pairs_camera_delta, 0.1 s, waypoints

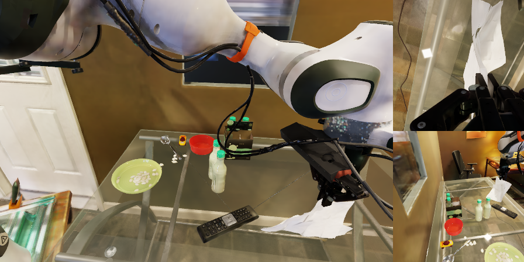R 287 152 445, 5 86 50, -19 -49 85, 9. Camera 546, 1 -87 -50

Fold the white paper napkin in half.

position x=+1 y=+26 z=+18 rotation rx=-0.1 ry=-0.3 rz=-0.6 grip=-9
